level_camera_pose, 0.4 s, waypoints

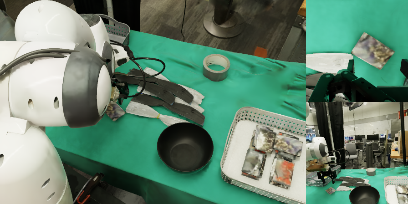R -144 901 612, 7 100 -3, -96 8 27, 72. Camera 961, 0 83 56, 100 0 0
R464725403507600497404508527072

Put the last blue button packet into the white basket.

R464729404506600498411504456072
